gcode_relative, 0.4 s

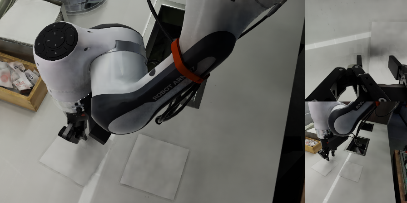R 624 211 30, -1 0 -100, 17 99 0, 48. Camera 368 503 907, 15 -41 -90, -94 -33 0

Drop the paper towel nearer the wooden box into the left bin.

G91 G1 X-1.5 Y-0.6 Z-10.2
